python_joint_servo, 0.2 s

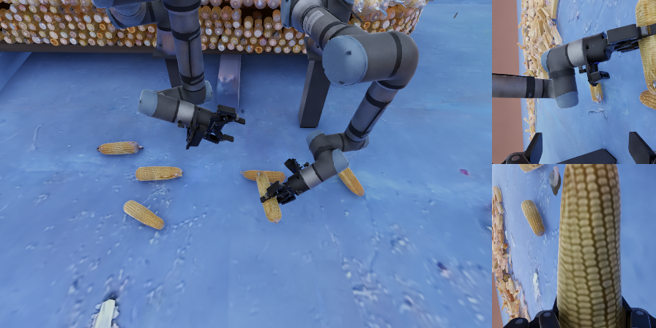R joints -258 -172 -105 14 34 174, -548 -61 122, -23 80 -55, 13 -54 -83, 55. L joints 111 -149 -127 39 149 37, -414 41 359, 5 -90 -44, -2 44 -90, 88. Camera -1083 25 1047, 61 -1 -79, 0 -100 1
right.servo_j([-4.498, -3.005, -1.836, 0.236, 0.586, 3.042])
right.gripper.move(0.055)
left.servo_j([1.944, -2.601, -2.222, 0.682, 2.597, 0.645])
left.gripper.move(0.088)

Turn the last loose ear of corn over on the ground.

right.servo_j([-4.481, -2.934, -1.853, 0.138, 0.986, 3.099])
right.gripper.move(0.015)
left.gripper.move(0.087)
